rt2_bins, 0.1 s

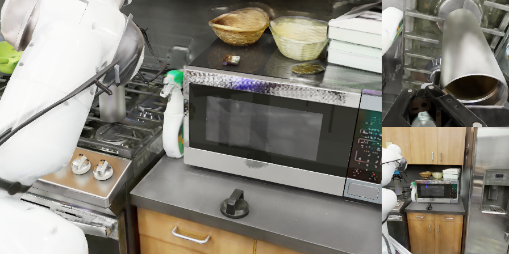R 521 634 289, 23 19 -95, -64 77 0, 75. Camera -93 -521 780, 54 69 -47, 79 -62 0

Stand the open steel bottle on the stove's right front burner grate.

0 128 128 125 128 128 128 155
